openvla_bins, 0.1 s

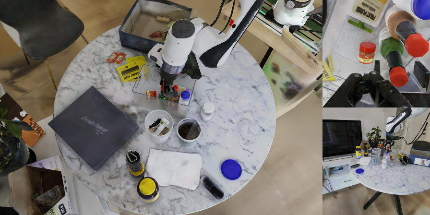R 10 -75 1029, -16 46 88, 20 88 -42, 56. Camera 1049, 0 -45 -89

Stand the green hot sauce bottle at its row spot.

128 128 128 128 128 128 161
